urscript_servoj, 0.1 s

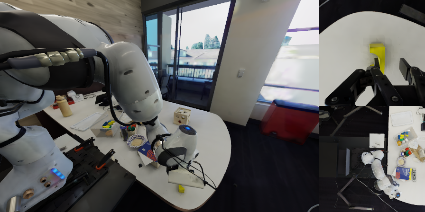R joints -70 50 11 -113 -25 159 -61, 316 -464 57, -2 2 -100, -36 93 3, 40. Camera -6 -540 655, 78 45 -44, 49 -87 -1
servoj([-1.2161, 0.8800, 0.1966, -1.9672, -0.4421, 2.7728, -1.0594])
rq_move(140)

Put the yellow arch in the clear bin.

servoj([-1.1989, 0.9509, 0.1805, -1.9087, -0.4534, 2.8153, -1.0596])
